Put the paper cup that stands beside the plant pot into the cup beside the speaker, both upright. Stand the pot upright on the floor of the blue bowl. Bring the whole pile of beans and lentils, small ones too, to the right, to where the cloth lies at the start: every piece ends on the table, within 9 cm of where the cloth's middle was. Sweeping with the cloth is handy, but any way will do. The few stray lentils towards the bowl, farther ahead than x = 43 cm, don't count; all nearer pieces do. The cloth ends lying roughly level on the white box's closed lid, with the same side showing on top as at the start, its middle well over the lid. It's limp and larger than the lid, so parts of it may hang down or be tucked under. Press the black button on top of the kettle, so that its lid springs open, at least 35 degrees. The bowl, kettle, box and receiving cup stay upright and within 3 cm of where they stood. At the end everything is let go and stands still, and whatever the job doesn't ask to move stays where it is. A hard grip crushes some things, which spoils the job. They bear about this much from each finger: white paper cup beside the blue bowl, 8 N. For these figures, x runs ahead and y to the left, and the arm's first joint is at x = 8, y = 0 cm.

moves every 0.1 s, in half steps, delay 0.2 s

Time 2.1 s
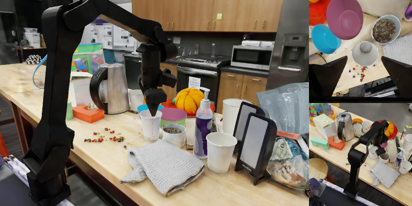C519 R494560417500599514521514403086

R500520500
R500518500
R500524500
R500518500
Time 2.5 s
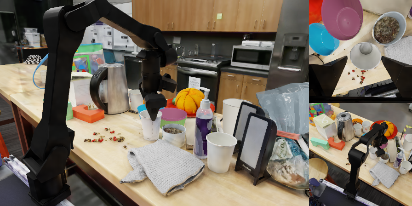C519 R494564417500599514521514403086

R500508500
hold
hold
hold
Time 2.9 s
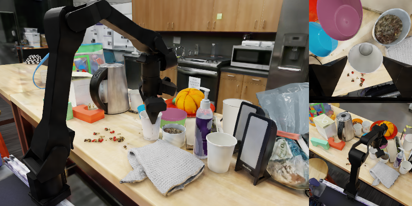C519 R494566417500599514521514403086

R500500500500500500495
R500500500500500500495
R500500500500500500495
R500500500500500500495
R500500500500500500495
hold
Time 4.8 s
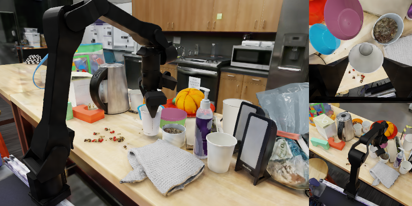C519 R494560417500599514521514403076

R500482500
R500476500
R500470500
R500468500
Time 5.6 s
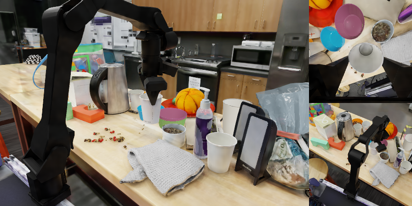C519 R494549417500599514521514403076

hold
hold
R507498493500504500500
R527492470500516500500
R552486441500530500500
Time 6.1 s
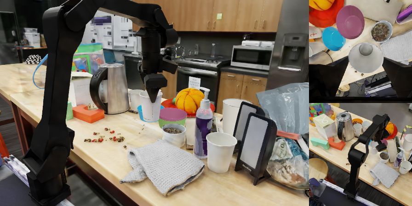C519 R494548417500599514520514403076

R570476411500546500500
R578472387500556500500
R575468369500562500500
R564468357500564500500
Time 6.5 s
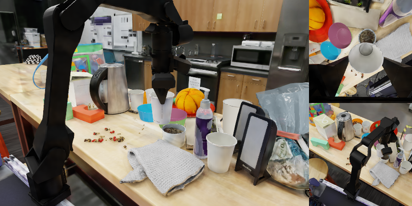C519 R507544401504599513491514401076

R550468356500564500500
R533472365500558500500
R518476382502550500500
R509480409502540500500
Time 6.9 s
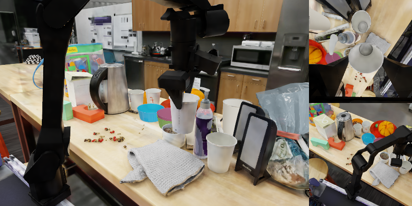C519 R518538374509599510450513414076

R503486444500524500500
R500496480500510500500
hold
hold
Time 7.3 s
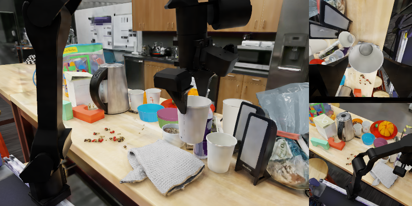C519 R520535361511599509435514425076

hold
hold
R511498504
R540500519
R573504539500504498500
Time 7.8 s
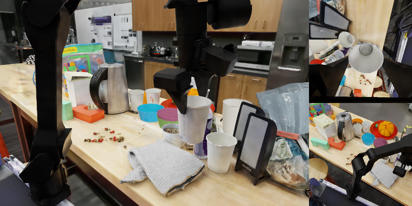C519 R520535362511599509435514425076

R590514554502506498500
R591522560502506498500
R576524555
R550518537500504498500
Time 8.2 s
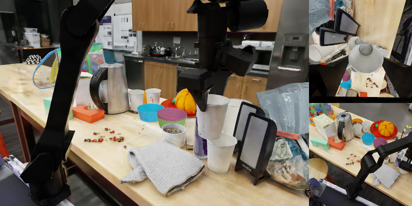C519 R537538371512599509433515427076

R520508517
R504502501
hold
hold
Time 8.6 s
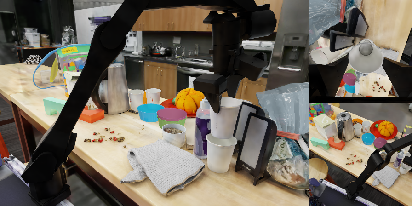C519 R542541376513599508431515429076

hold
R502512500
R502524502
R502518502
R500518500500498502500
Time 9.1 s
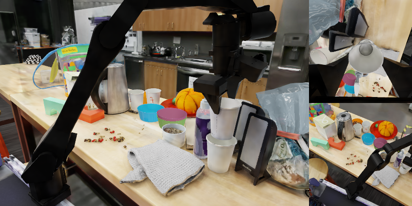C519 R543543376513599508432515429076

R500524502
R500518502
R502518500498500502500
R502522500
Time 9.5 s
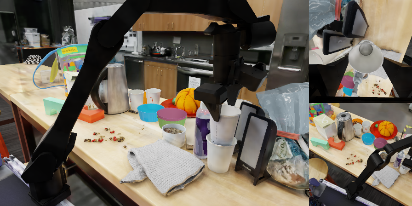C519 R543547376512599508432514428076

R500518500
R500520502
R500524502
R500520500
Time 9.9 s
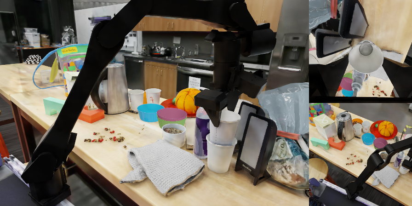C519 R543550376511599508432513428076

R500518500
R500524500
R500518500
R500518500
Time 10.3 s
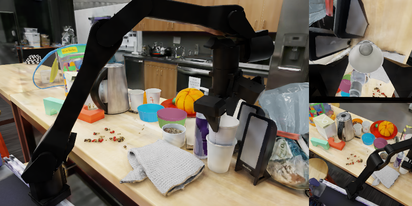C519 R543555376511599508432513428076

R500522502
R500520500
R500518500
R500520500
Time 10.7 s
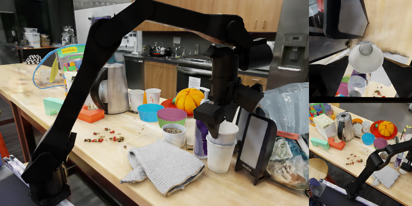C519 R543559376511599508432513428076

R500520500
R500508500
hold
R500500500500500500509
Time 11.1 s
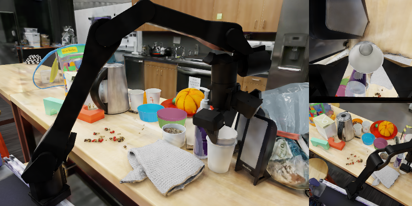C519 R543562376511599508432513428076

R500500500500500500509
R500500500500500500505
hold
hold
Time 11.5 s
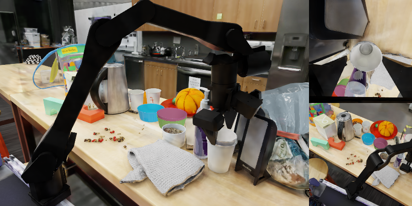C519 R543562376511599508432513428086

hold
R500488500
R500476500
R498470500
R500468500
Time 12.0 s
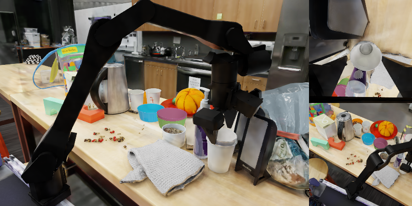C519 R543560376511599508432513428086

R500470500
R500472500
R498476500
R498488500
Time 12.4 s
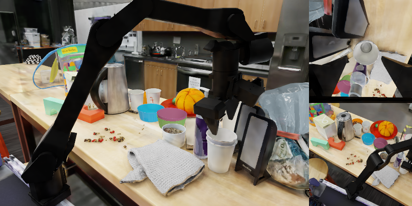C519 R543553376511599508432513428086

hold
hold
hold
hold
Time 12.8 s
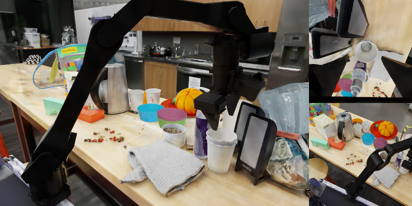C519 R543552376511599508432513428086

R494486509497502496500
R478448533489504486500
R456406555483506473500
R439382563481508465500
R439388551487508466500
R455422529493506475500
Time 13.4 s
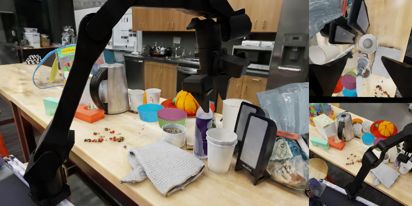C519 R535536386527596497432517428086

R480466510498504488500
R496494501
hold
hold
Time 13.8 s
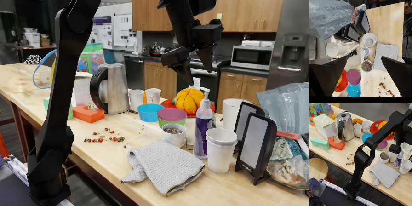C519 R530526390537593494432523430086

hold
R493524518497500505500
R477582558488500511500
R448648598478502514500
R419682605470502514500
R408664581469500508500
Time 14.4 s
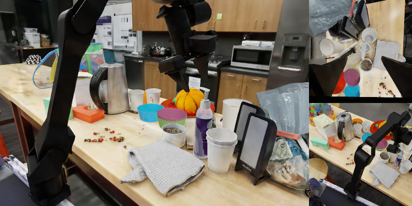C519 R525541400532594486431513429086

R431610544478498502500
R470544516492500500500
R494508501
hold
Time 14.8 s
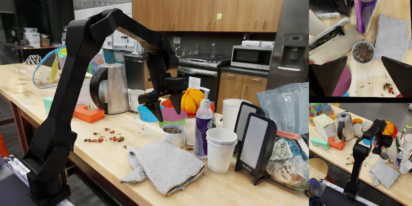C519 R511565411529591472431499427086

hold
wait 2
R505512495
R509520494
R511526492
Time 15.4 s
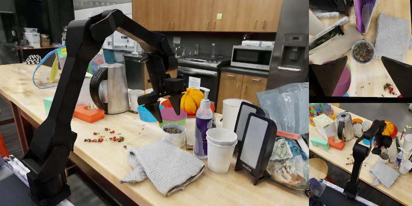C519 R511566410529591472431500428086

R511528492
R505518495
R507516495
R507522495
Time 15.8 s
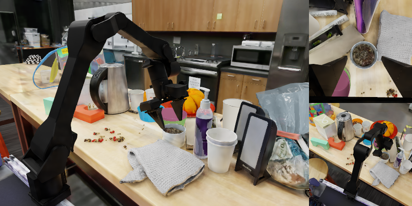C519 R513570409529591472431500428086

R506518497
R505518495
R509522494
R506516497
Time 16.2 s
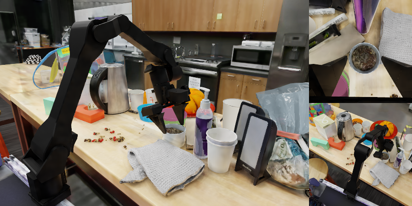C519 R514574408529591472431500428086

R502506498
hold
hold
hold
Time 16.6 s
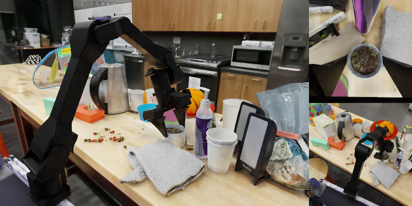C519 R515576407529591472431500428086

R498500500500498500495
R500500500498498500495
R500502500500500500494
R498500502500500500494
R500500500500500500494
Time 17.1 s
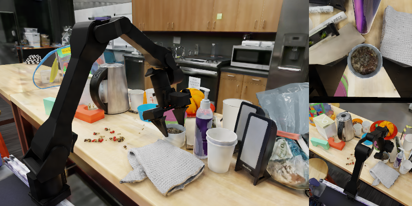C519 R515576407529591471431499427080

R500500500500500500494
R500500500500500500507
hold
hold
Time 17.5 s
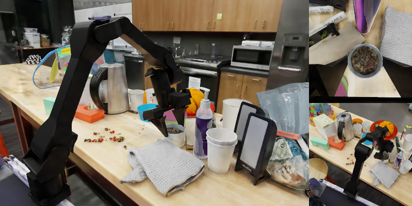C519 R515576407529591472431499427078

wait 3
R500488500
R500476500
R500468500
R500466500
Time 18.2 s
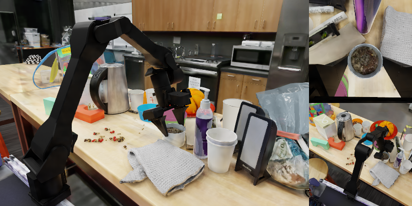C519 R515574407529591472431499427078

R500478500
R502476500
R500472500
R500468502
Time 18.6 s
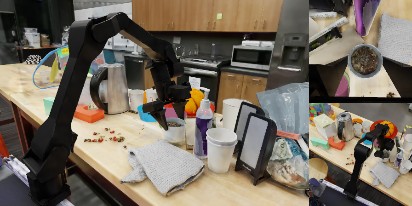C519 R515569407529591472431499427078

R500468500
R500478500
R502478500
R502472500
